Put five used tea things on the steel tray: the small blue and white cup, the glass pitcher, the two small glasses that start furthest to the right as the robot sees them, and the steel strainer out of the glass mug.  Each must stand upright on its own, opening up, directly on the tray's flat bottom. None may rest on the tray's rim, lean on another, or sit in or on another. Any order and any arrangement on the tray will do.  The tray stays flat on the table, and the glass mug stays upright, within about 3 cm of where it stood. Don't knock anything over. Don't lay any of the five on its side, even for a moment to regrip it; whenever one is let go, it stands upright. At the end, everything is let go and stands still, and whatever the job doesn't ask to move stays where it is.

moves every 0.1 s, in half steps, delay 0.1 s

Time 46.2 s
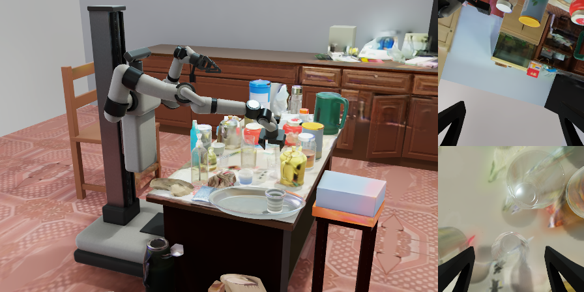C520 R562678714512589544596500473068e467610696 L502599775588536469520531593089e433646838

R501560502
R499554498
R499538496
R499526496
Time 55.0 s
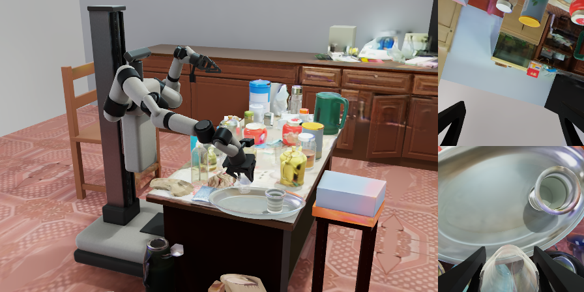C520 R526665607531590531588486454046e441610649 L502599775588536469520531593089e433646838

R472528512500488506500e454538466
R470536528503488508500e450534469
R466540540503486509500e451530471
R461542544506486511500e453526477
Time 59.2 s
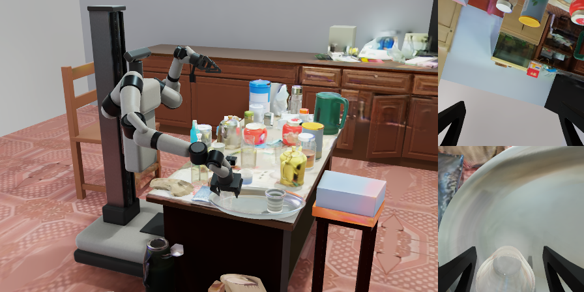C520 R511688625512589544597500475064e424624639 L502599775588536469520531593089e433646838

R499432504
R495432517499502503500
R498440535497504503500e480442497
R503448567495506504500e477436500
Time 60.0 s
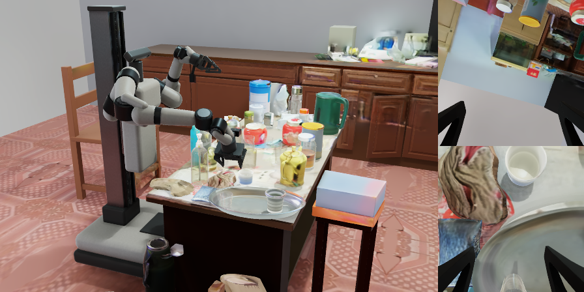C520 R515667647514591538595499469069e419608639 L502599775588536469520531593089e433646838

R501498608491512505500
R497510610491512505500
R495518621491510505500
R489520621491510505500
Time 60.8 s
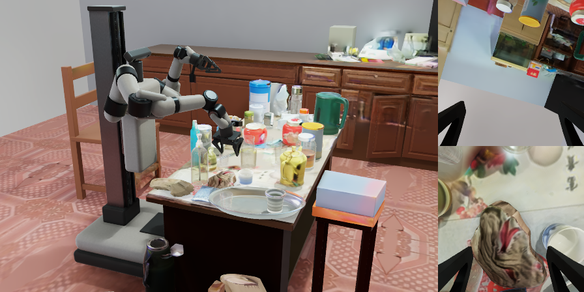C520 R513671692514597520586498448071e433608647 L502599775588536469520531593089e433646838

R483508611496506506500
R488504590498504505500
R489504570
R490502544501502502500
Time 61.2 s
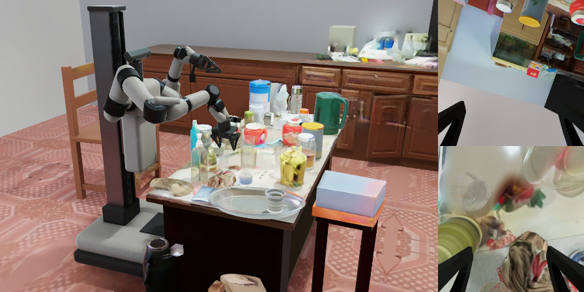C520 R511672708512598516584499445071e443614653 L502599775588536469520531593089e433646838

R493502532e517502517
R491504535499502504500e520500520
R496502536
R492504541499502503500
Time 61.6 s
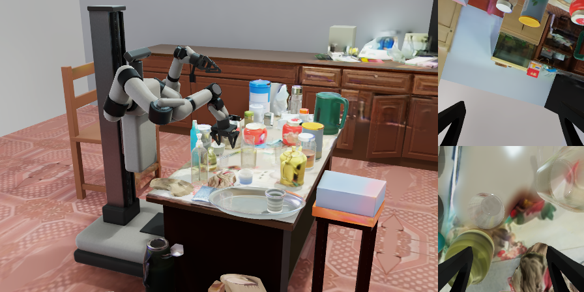C520 R510673716512598515583499444071e448617658 L502599775588536469520531593089e433646838

R490508542
R493508532499504503500
R491510529e516496522
R494512519e510492516
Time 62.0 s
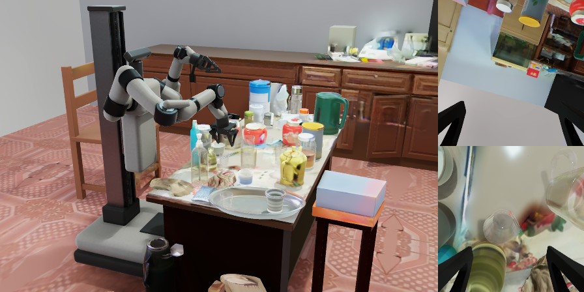C520 R509674723512598515581499442071e451619662 L502599775588536469520531593089e433646838

R497512514
R498506505
R495504504
R494504502e501492502
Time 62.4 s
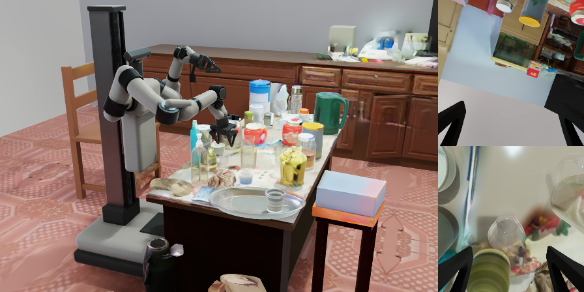C520 R509675724512598514581499442071e452618664 L502599775588536469520531593089e433646838

R494504502
R497504497
R499502496
hold
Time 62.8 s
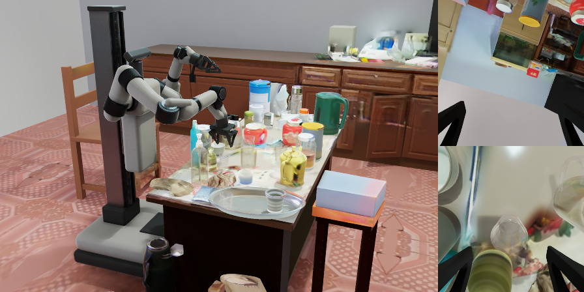C520 R509675725511598515582499442071e452618664 L502599775588536469520531593089e433646838

hold
R497514499
R496524499
R495544498499500503500e499488503
R496562495497502503500e500486506
R497554492
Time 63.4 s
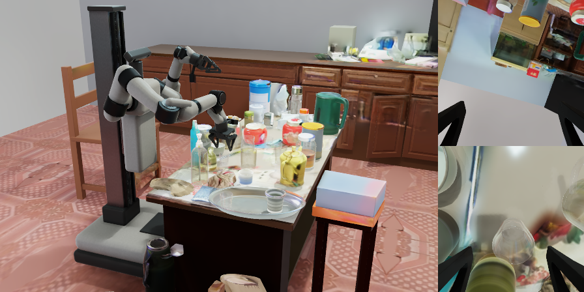C520 R507685725509599514582501442071e452618664 L502599775588536469520531593089e433646838

R506540498
R503530501
R498528501e503482508
R499512504500498500494e503476508
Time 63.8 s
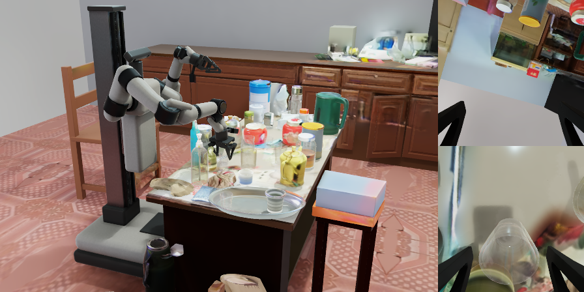C520 R507692724509599514581501441071e452618665 L502599775588536469520531593089e433646838

R503496501500500500494
R504490505502500499488
R501494504502500499488
R501496504500500500488
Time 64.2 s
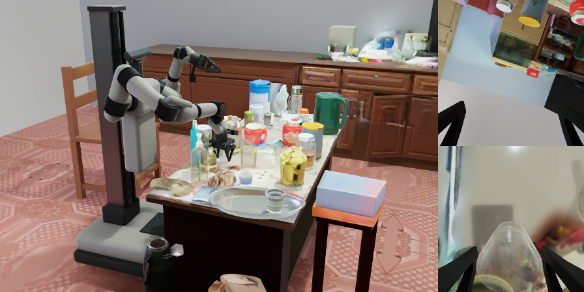C520 R508692724509599513581500441058e452616665 L502599775588536469520531593089e433646838

R501496502500500500488
R501496504500500500488
R501498502500500500488
R501498502500500500488
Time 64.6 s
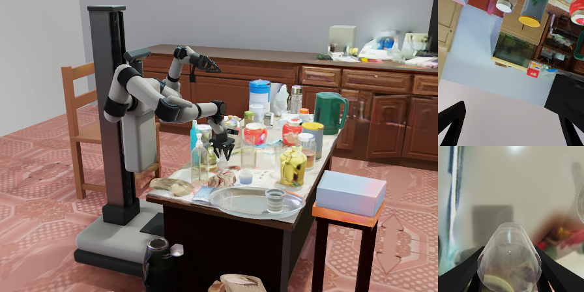C520 R508692724509599514581500441045e452616665 L502599775588536469520531593089e433646838

R500500500500500500494
R500500500500500500494
R500500500500500500494
R500500500500500500504
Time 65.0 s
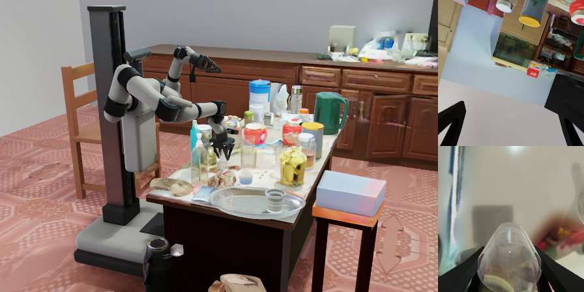C520 R508692724509599514581500441045e452616665 L502599775588536469520531593089e433646838

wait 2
R500488500
R500476500
R505458490
R505448479e487438494
R511446447500504500500e473424484
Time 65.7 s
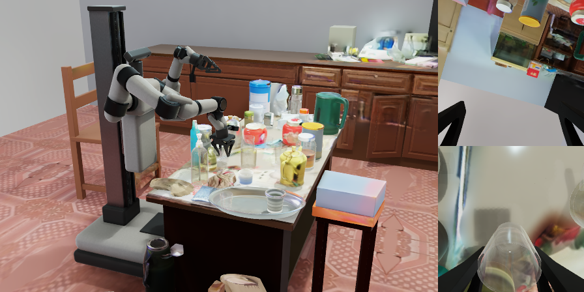C520 R508686724509599514581501442045e452612665 L502599775588536469520531593089e433646838

R521448416499508498500
R524452379499512496500
R524456360499512496500
R519462353499508498500
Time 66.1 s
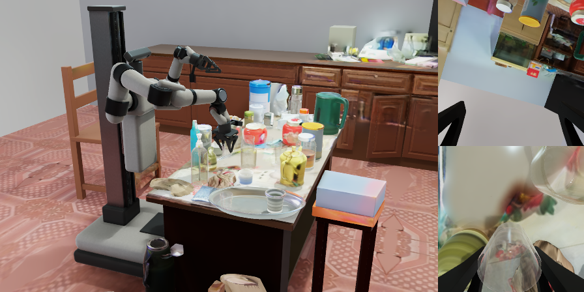C520 R513674704510598514578501437045e443599659 L502599775588536469520531593089e433646838

R513474355
R511484347
R511488343
R509496342
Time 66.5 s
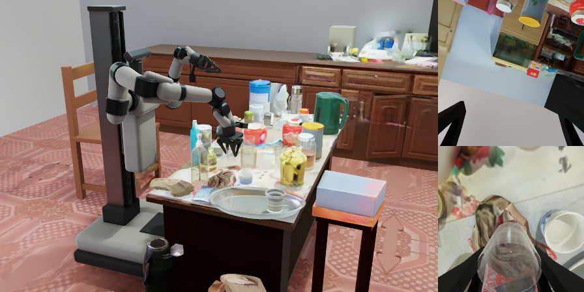C520 R516671680511598515578501437045e434592655 L502599775588536469520531593089e433646838

R507506342
R506522351
R505538360
R504548394
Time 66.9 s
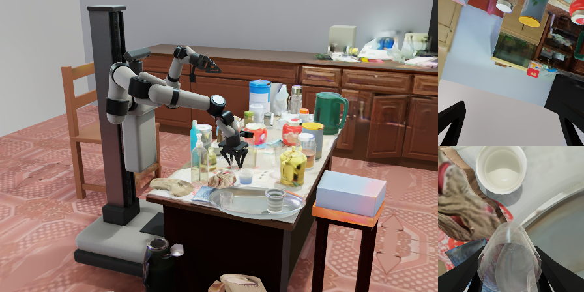C520 R519673646511598514577500436045e431594651 L502599775588536469520531593089e433646838

R507546421
R507536455
R506528481
R502516495
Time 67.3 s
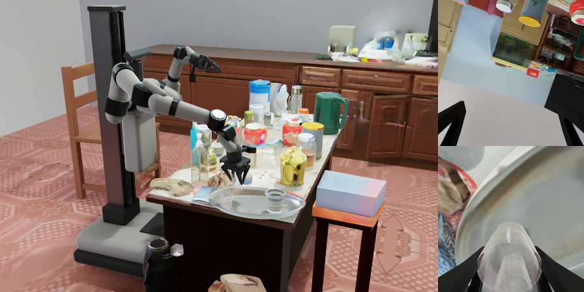C520 R520680633511598513576500435045e433599650 L502599775588536469520531593089e433646838

R501504497
hold
hold
hold
R503508501498500501500
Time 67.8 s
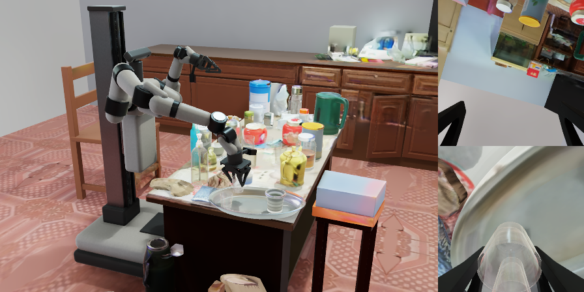C520 R520681633511598514576501435045e434600650 L502599775588536469520531593089e433646838

R506516504
R508526505
R509536501
R506532498
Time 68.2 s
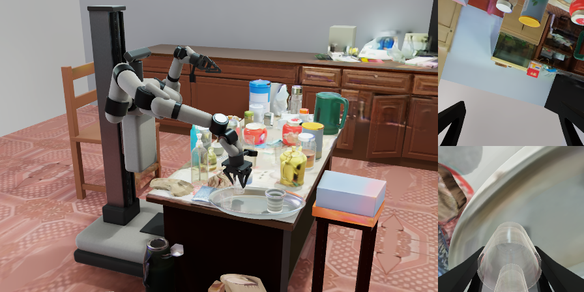C520 R521684634510599514576501435045e436602651 L502599775588536469520531593089e433646838

R504526501
R504516499
R505510496
R503506497499500496521
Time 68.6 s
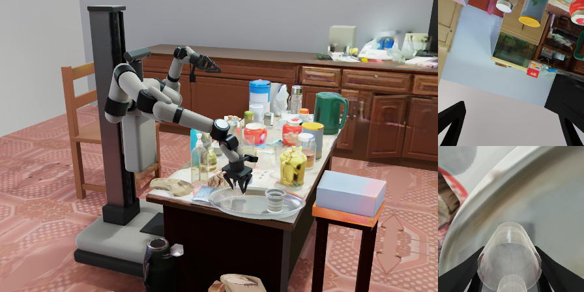C520 R521689635510599514576502435045e437605651 L502599775588536469520531593089e433646838

R503502497499500496521
R499502498499500498514
hold
hold
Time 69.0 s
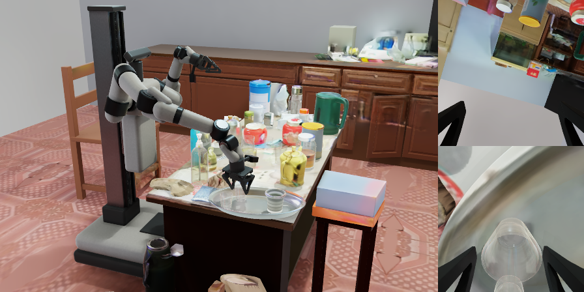C520 R522689634511599513576500435064e437605651 L502599775588536469520531593089e433646838

hold
hold
hold
hold
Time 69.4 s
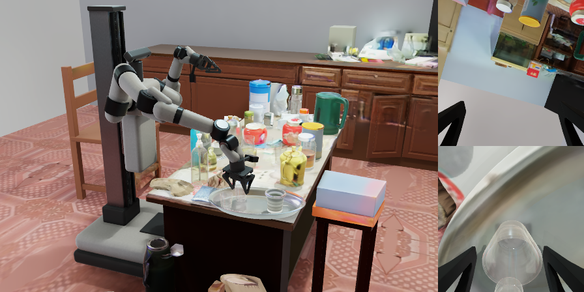C520 R522689635511599513576500435064e437605651 L502599775588536469520531593089e433646838

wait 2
R500488500
R500476500
R499460498
R496452495
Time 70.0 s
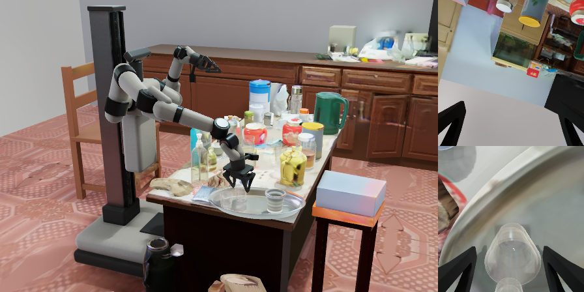C520 R523687636512598513577499436064e437604651 L502599775588536469520531593089e433646838

R496462506501504502500
R498478518503508501500
R504484541507514495500
R508484552509520490500
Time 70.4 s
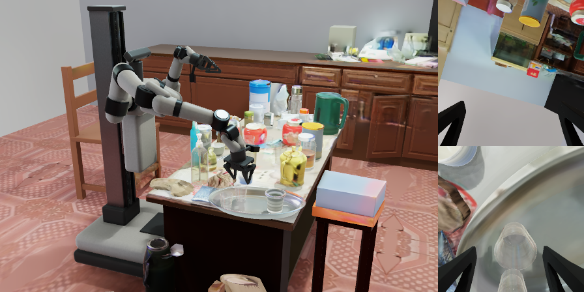C520 R524680639514598515574500433064e435600651 L502599775588536469520531593089e433646838

R512480555512526487500
R513478553514532484500
R513480548513532483526
R508490546512530485526
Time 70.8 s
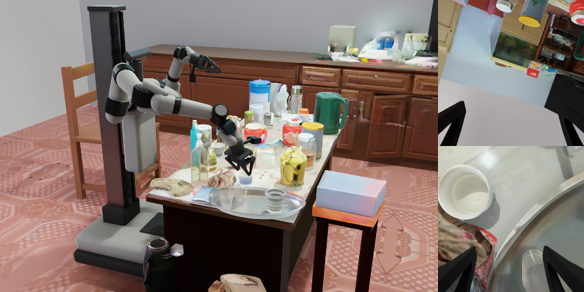C520 R527676652528594520561499421070e433600649 L502599775588536469520531593089e433646838

R506496540510528486514
R508496540510524486500
R510500539509522488500
R512504538507522489500
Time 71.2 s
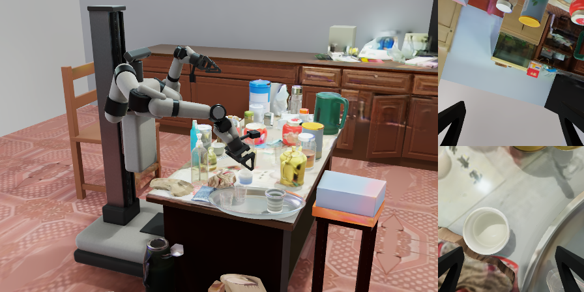C520 R530674662543588521545500411088e430603647 L502599775588536469520531593089e433646838

R510504539504516492500
R507502538504510492500
R510496528502506493500
R508496523501504497500
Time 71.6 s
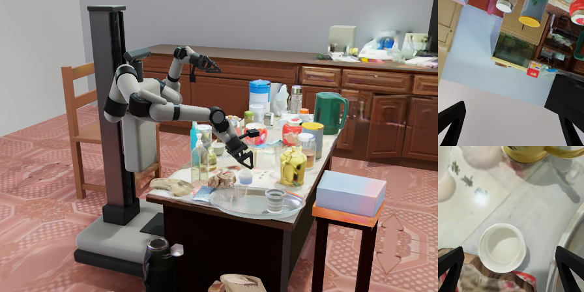C520 R531675669550585518534500406088e430606646 L502599775588536469520531593089e433646838

R505498509
R503498508
hold
hold
